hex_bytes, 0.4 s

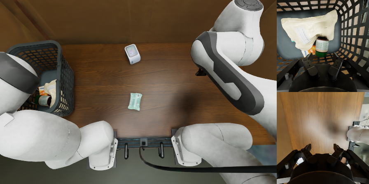R 285 575 340, 0 100 2, 2 2 -100, 85. L -626 769 241, -4 99 -10, 4 -10 -99, 77. Camera 907, 0 94 33, 100 0 0

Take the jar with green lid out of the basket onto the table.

8008008008008008000008037CAAAE7F37F783D181
